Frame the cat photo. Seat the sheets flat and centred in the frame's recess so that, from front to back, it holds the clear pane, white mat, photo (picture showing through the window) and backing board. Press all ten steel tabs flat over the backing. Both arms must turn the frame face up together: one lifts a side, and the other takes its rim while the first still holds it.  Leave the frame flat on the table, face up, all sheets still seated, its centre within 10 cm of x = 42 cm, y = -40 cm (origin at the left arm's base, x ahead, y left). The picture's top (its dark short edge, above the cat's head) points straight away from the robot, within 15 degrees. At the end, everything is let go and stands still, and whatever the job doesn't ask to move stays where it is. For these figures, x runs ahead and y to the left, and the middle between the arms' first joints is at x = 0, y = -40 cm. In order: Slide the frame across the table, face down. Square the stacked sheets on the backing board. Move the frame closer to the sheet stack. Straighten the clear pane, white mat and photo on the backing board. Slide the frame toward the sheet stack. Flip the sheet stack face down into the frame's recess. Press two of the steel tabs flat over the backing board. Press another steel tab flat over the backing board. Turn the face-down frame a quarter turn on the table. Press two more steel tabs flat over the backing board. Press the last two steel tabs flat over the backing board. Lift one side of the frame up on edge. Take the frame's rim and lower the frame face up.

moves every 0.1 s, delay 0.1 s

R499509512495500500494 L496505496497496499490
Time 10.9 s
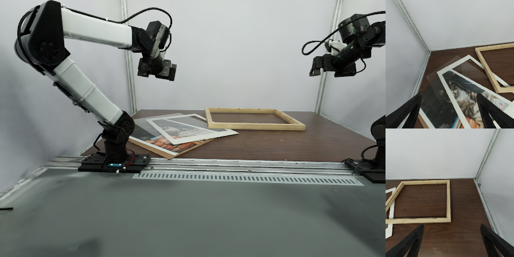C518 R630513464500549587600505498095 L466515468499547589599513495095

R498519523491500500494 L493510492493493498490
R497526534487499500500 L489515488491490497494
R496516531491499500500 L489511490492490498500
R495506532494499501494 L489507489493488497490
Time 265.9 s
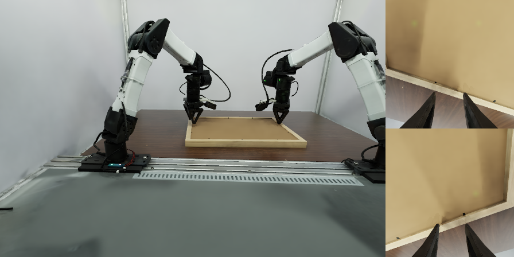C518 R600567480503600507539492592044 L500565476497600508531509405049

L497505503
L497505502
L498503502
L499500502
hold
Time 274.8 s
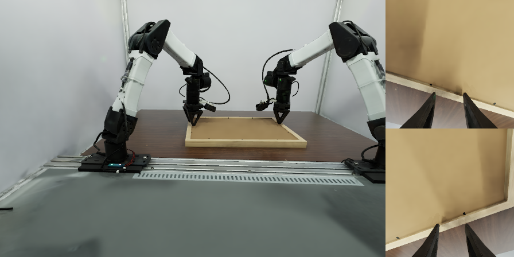C518 R601568480502600507539493592044 L500567475496600506532507406049

L498499505
L500499503
hold
hold
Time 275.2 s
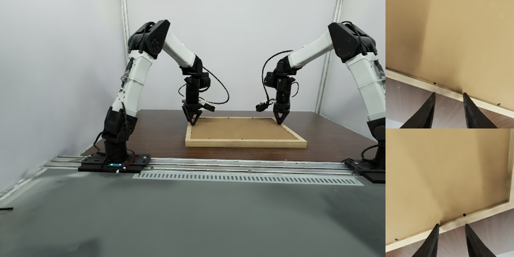C518 R601568480503600507539493592044 L499567476496600508533509406049

hold
R499500500499492500500 L501502502499504499500
R498500501497484501500 L501504503499507499500
R496500500495477502500 L501506503499508499500
R494500501493474502500 L502507502499508499500
R493498503493475503500 L502508499498507500500
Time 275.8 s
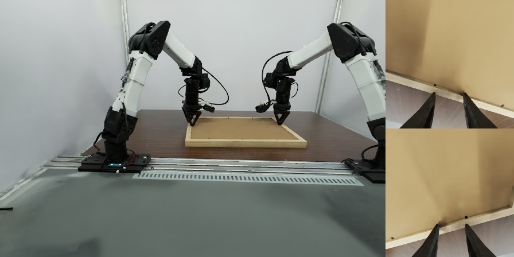C518 R600569480502600505526494596044 L498568476496600507530508405049

R494498502492478503500 L500511496497505500500
R497499499492484503500 L500513495496505501500
R499501498492490503500 L499514494496506501500
R500504496492494503500 L500514494495508501500
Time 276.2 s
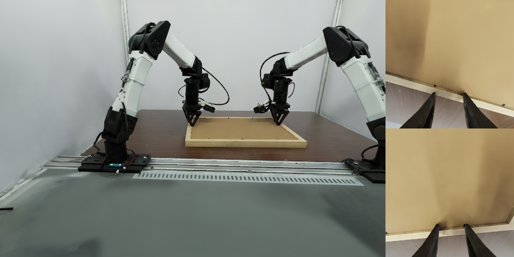C518 R599570481502600501510499599044 L499568476496600507527508404049

R500507494492496502500 L500514494495510501500
R502508493492497502500 L500515494495511501500
R503509492492498501500 L500515494495511501500
R503511491492498501500 L501514493495513501500
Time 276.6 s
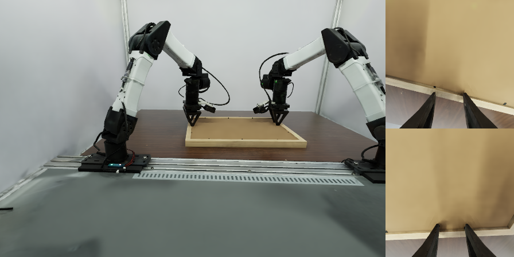C518 R598570481501600499508501600044 L499568476497600507521508403049

R504514490491498501500 L501515493495514501500
R504514490491498501500 L500514493495513501500
R504514490491498501500 L500514493495510501500
R504514490491498501500 L499514493495507502500
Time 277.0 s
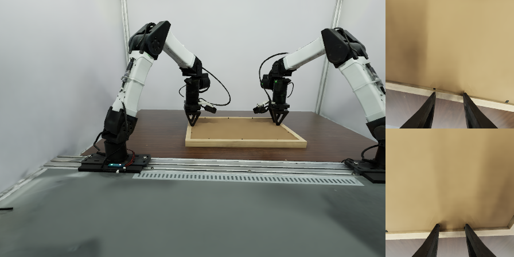C518 R598570481501600499508501600044 L499568476498600507513507401049

R504514490491499501500 L499514493495505502500
R504514490491499501500 L499514493495505502500
R504514490491499501500 L499514493496504502500
R504514490491499501500 L499514493496504502500
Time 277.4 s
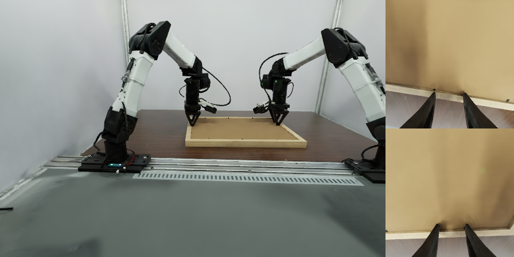C518 R598570481501600499508501600044 L500568476498600507511507401049

R504514490491499501500 L498514493496504502500
R504514490491499501500 L498514493496504502500
R504514489491499501500 L498514493496503502500
R504514490491499501500 L498514493496503502500
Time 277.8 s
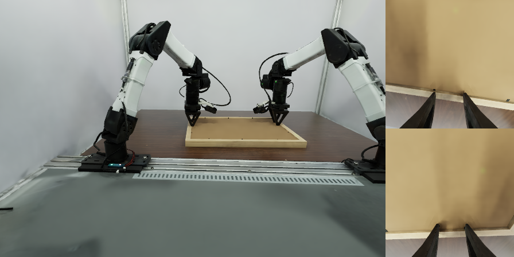C518 R598570481501600499508501600044 L500568476498600507510507401049

R504514490491499501500 L498514493496503502500
R504514490491499501500 L498514493496503502500
R504514490491499501500 L498514493496502502500
R502505494496496502500 L500504496496501501500
R501495497500494502500 L502494499496499499500
R501490497500494502500 L503494499494501499500
R502484497499495502500 L504493499493502498500
R503477498499496502500 L504495498492503498500
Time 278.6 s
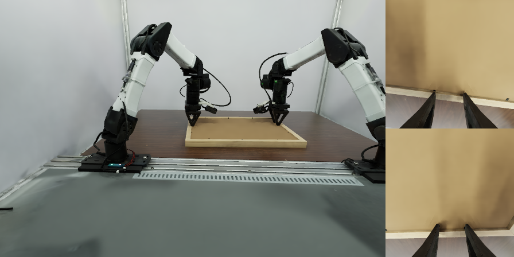C518 R598570481501600499505501600044 L500569477497600503510503401049

R503471498499497502500 L504496497492503498500
R504458492500498503500 L503497495493502498500
R505450488501498503500 L502499494495502498500
R505453487501498503500 L502499494496501497500
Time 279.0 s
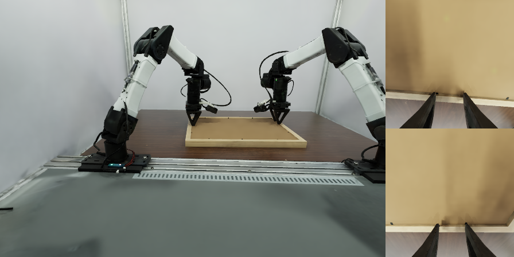C518 R599566479502600497504503600044 L501569478497600500509500400049

R507457482502498503500 L501502493495502498500
R508467479501498503500 L501503492495502498500
R509476476500498503500 L501505492494502499500
R508481477 L501506491494502499500
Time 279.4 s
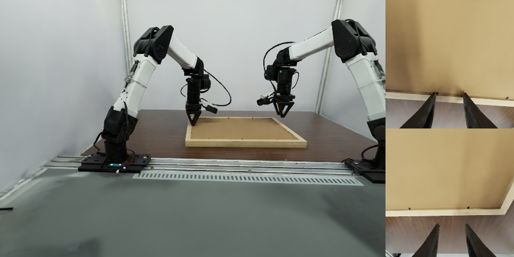C518 R601559475502600498504502600044 L501569478497600499509500400049

R505483481500498503500 L500506491494502499500
R503484486501498503500 L500507490494502499500
R501485490501498503500 L500507490494502499500
R499485495502498503500 L501510489493503499500
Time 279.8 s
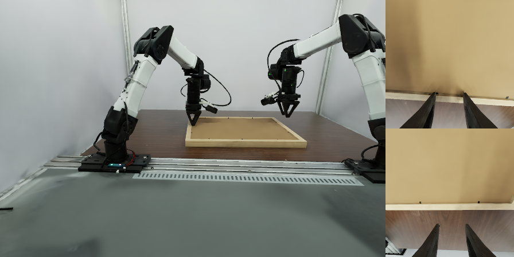C518 R603557470502600497504503600044 L501569478497600499509499400049

R498486497502498503500 L501513488492504500500
R498487497502499503500 L501515488492504500500
R498487497502498503500 L501516487492504500500
R498487497502498503500 L500518486491504500500
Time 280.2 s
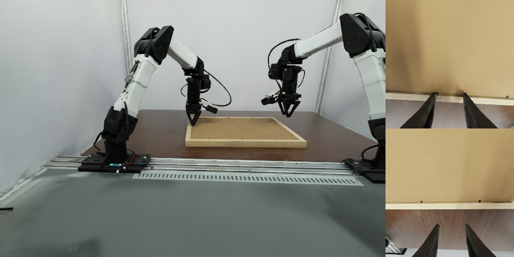C518 R603557470502600497504503600044 L501569478497600499508499400049

R498488498502499503500 L500518486491504500500
R498492498501499503500 L500518485491504500500
R499498498 L500518485491503500500
R500502498 L500518485491503500500
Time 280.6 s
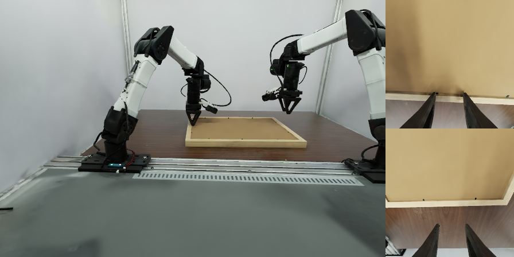C518 R602553470499600500503500600044 L500569478497600499507499400049

R501503498 L500518485491503500500
R501503499 L500518485491503500500
R502503499 L500518485491502500500
R502502499 L500518485491502500500
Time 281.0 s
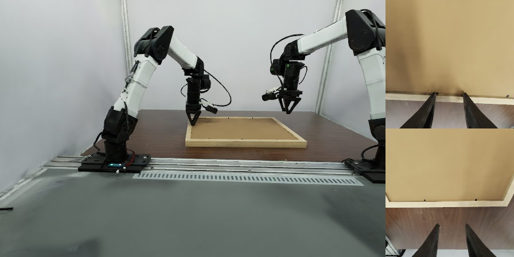C518 R602554469499600499503501600044 L500569478496600499506499400049

R502502500 L500518485491502500500
R501502500 L500518485491502500500
R501502500 L500518485491502500500
R501502500 L500518485491502500500
R501502500 L500518485491502500500
L500518485491502500500
L500518485491502500500
L500518485491502500500
L500518485491502500500
L500518485491502500500
L500518485491502500500
R500500500 L500500500500500500500
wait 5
L500497496500500499500
L501493493499499498500
L501491493498499498500
L502490493497499497500
L502491493497500497500
L503493494498500497500
L503493494498499497500
L503493494498499497500
L502493494498499497500
L503493494498500497500
L503493494498500497500
L503493494498499497500
L503493494498499497500
L502493494498500497500
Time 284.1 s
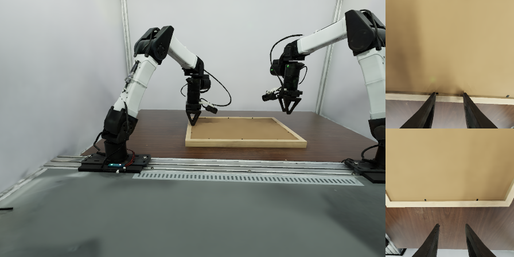C518 R602554469499600499503502600044 L501569478497600498507498400049

L502493495
L500494496
L499494499
L498494501
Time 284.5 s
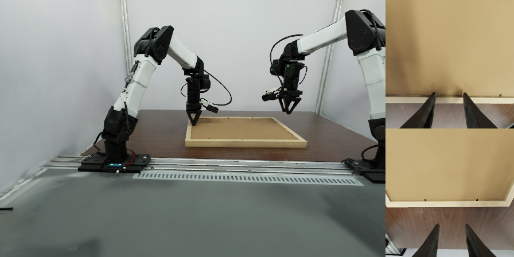C518 R602554469499600499503502600044 L502568476500600495507495400049

L498496502
L498498502
L498501502
L498503502
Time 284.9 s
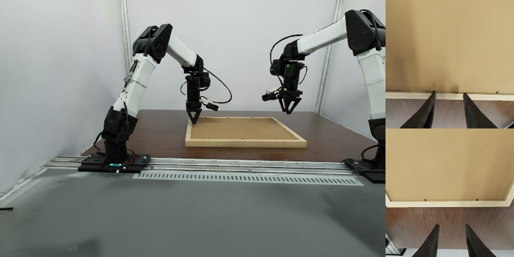C518 R602554469499600499503501600044 L502566476501600496507496400049

L498503502
L498502502
L499502502
L499502501
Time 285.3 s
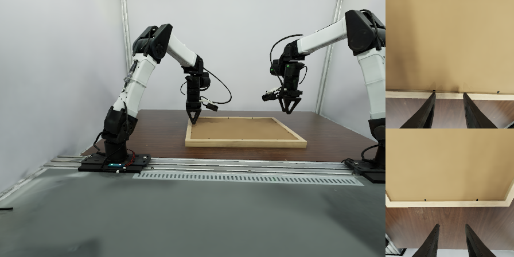C518 R602554469499600499503501600044 L501566476500600497507497400049

L500502501
L500502501
hold
hold
hold
hold
hold
L500501500
L500500500
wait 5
L501502500
L501504500
L501506500
L500508499
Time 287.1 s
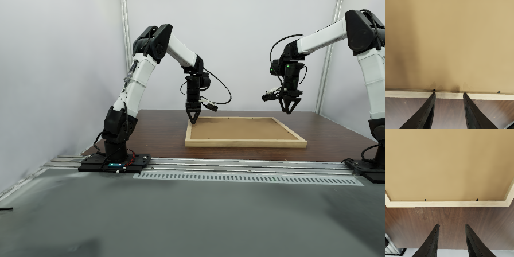C518 R602554469499600499503501600044 L501567476499600497507497400049

L500509498499501501500
L499510497
L499511496498502501500
L498514494497502502500
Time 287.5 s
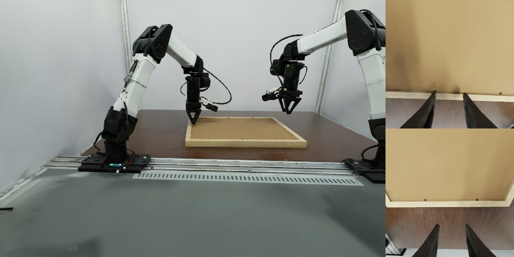C518 R602554469499600499503501600044 L501567476500600498507498400049

L498513494497502502500
L499514494496502502500
L499514494496503502500
L499514493496503502500
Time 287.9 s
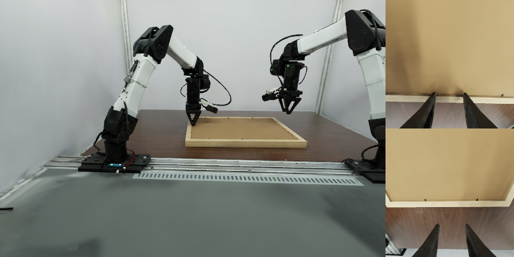C518 R602554469499600499503501600044 L501568476499600496507497400049

L499515493495503503500
L499515493495503503500
L499515493495503502500
L500515494496503502500
L500515494496503502500
L500515494496502502500
L499515494496502502500
L499515494496502502500
L499515493496502502500
L499515493495502502500
L499515493495502502500
L499515493495502502500
L499515493496502502500
L500515493496502502500
L500515494496502502500
L499515493495502502500
L498512495500501502500
L498508496505500501500
L499508496508500502500
L498509497510500502500
L499508498508501502500
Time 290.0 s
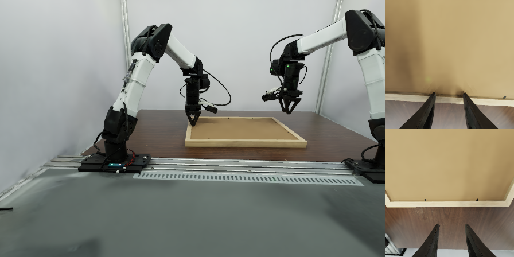C518 R602554469499600499503501600044 L501569476500600502505502400048

L498507498505501502500
L498507497502503502500
L499507497501505502500
L498507496498504503500
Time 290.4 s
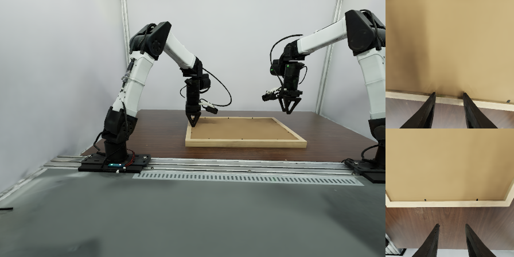C518 R602554469499600499503501600044 L501569476500600506505506400048

L498508496495504503500
L498509496493504503500
L498510496490504503500
L498511494490503503500
L498512494489502502500
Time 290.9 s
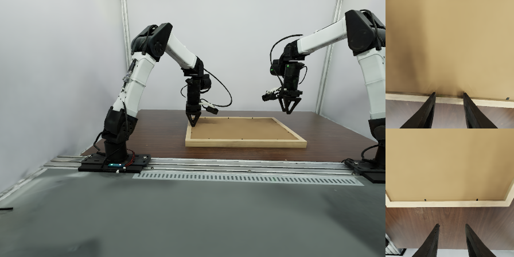C518 R602554469499600499503501600044 L501569476497600502502502400048

L498512494491501500500
L498512494492501500500
L498513494494501500500
L499513494495501500500
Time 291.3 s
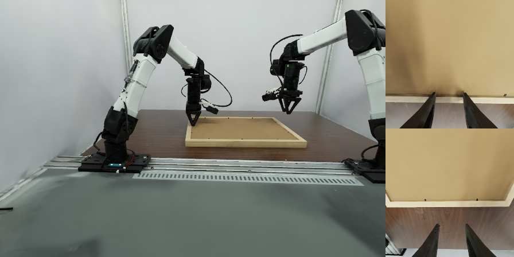C518 R602554469499600499503502600044 L501569476497600499502499400048

L499513495495501500500
L499513495495501500500
L499513494495501500500
L499513494495501500500
L499513494495501500500
L498513494495501500500
L498513494495501500500
L498513494495501500500
L498513494495501500500
L498513494495501500500
L498513494495501500500
L499504496497501499500
L500495499499500498500
L501490499498499498500
L502486499498498498500
L503486500498498498500
L504488500499498498500
L503494499
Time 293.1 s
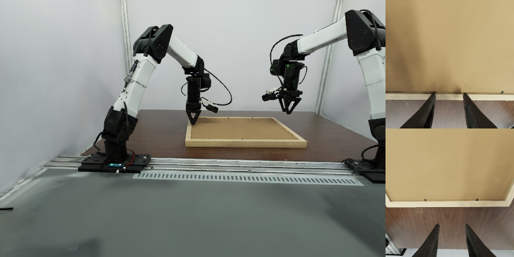C518 R602554469499600499503501600044 L501567476498600498502498400048

L502500499
L503500499
L503500499
L503499499
L503498499
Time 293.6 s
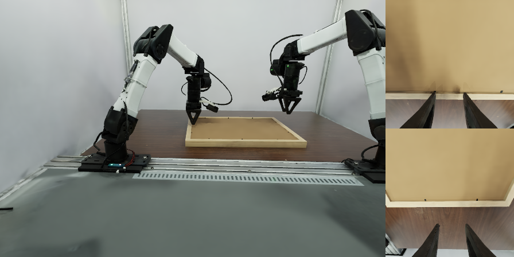C518 R602554469499600499503501600044 L501567476497600498502498400048

L503498499
L502498499
L502498500
L501498500
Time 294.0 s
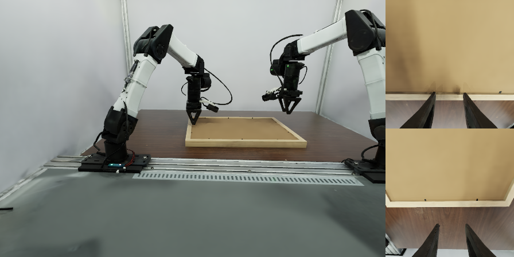C518 R602554469499600499503502600044 L502567476499600497503497400048

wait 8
L500502501
L500505501
L500507501
L499508500
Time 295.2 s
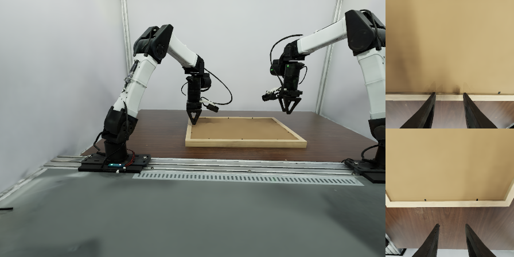C518 R602554469499600499503501600044 L502567476499600497503497400048

L498511498499500501500
L497513496498500502500
L496516494496500503500
L495518492495501503500
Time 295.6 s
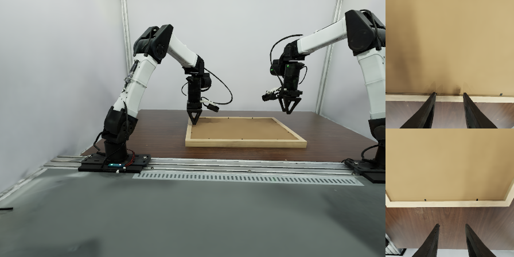C518 R602554469499600499503501600044 L502567476500600498503498400048

L495519491494501503500
L496518491494501503500
L496515492495500503500
L497514493496500503500
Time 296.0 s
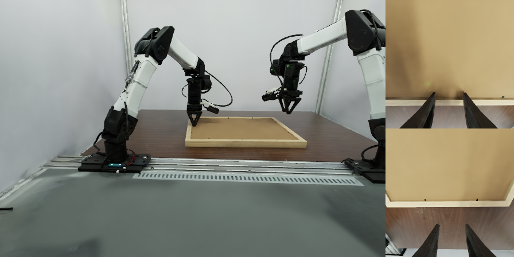C518 R602554469499600499503501600044 L502569476499600496503496400048

L497514493496501502500
L497514493496501502500
L497514493496501502500
L497514493496501502500
L497514493496500502500
L496513493496500502500
L496513493496500503500
L496513493496501503500
L496513493496501503500
L497513493496500502500
L497513494496500502500
L497513493496500502500
L497513493496501502500
L496505497500503501500
L495496500504505500500
L495490499504505500500
L495485499503504501500
L496478500503504501500
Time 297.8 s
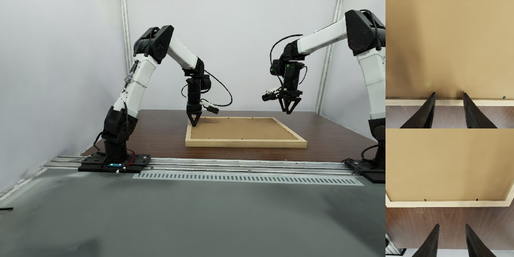C518 R602554469499600499503501600044 L502569476500600498502498400048

L496471500502503501500
L494458494503503501500
L493446490504503500500
L493449488505503499500
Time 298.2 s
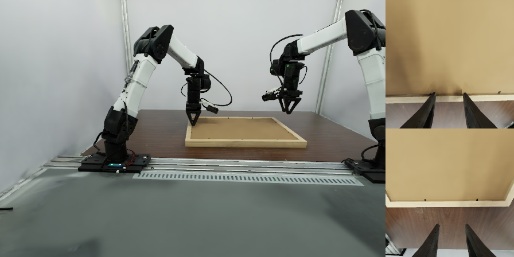C518 R602554469499600499503501600044 L500567474497600494502494400048

L494452488506502498500
L494462489506502498500
L495472488505502499500
L494479486504502500500
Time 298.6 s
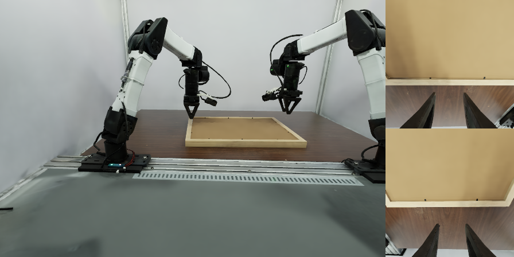C518 R602554469499600499503501600044 L499559471499600496502496400048

L496480487504502500500
L497479488505502499500
L498477490505502499500
L498478492506501499500
